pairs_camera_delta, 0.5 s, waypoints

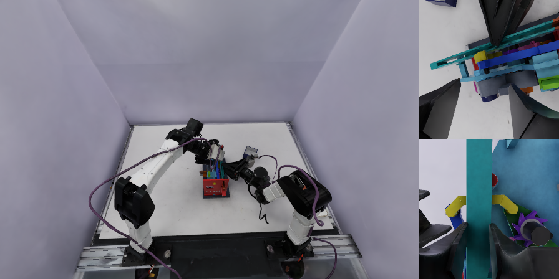R 74 135 836, -74 -49 46, 1 67 74, 26. L 11 82 783, 71 39 58, -27 92 -29, 59. Camera 878, 0 -62 -79

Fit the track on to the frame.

R: position x=+1 y=+10 z=-8 rotation rx=+0.0 ry=+0.1 rz=+0.4 grip=-11 | L: grip=+1
